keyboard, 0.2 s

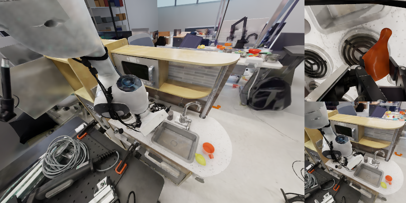R -68 475 323, 3 97 24, -76 18 -63, 41. Camera 574, -5 68 73, 100 7 0

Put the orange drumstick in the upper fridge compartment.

> f1 x40
